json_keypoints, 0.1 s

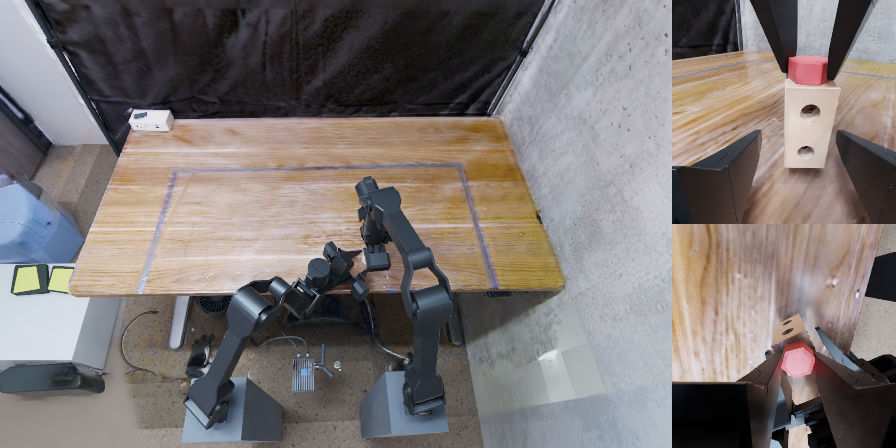R 380 -157 95, 1 1 -100, -100 -7 -1, 19. L 374 -145 40, 53 -83 -16, -84 -54 0, 54. Camera -82 -25 980, 53 -4 -85, -4 -100 2
{"right": {"points": [378.6, -157.9, 215.2, 399.3, -155.9, 95.4, 360.0, -158.6, 95.0]}, "left": {"points": [310.4, -45.2, 59.0, 342.6, -165.1, 40.0, 405.3, -125.2, 39.8]}}

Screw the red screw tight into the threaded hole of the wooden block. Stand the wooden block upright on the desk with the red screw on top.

{"right": {"points": [377.9, -158.8, 213.5, 393.7, -155.8, 93.7, 365.5, -158.8, 93.3]}, "left": {"points": [305.5, -36.0, 61.7, 337.4, -155.9, 41.4, 400.2, -116.1, 41.4]}}
